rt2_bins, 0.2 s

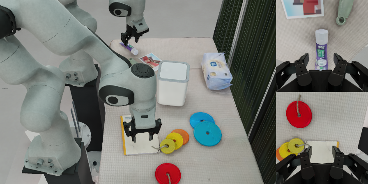R 321 -246 127, 0 0 -100, -99 -15 0, 50. L 238 475 60, -13 20 -97, -82 -57 -1, 60. Camera 338 -904 1002, -3 72 -70, 100 4 -1

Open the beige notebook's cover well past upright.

0 128 128 128 128 128 128 105 128 128 133 128 128 128 75
